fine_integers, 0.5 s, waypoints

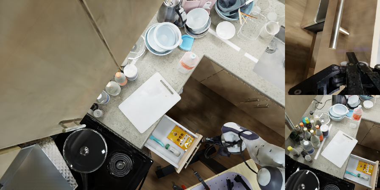R 339 -105 -57, 17 69 -71, 55 53 65, 0. Camera 702 173 1436, 7 -3 -100, -44 -90 0
33907,-10459,-5732,-9186,-26939,-11730,0

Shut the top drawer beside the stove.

45275,-5228,-8918,-10513,-26472,-16120,0
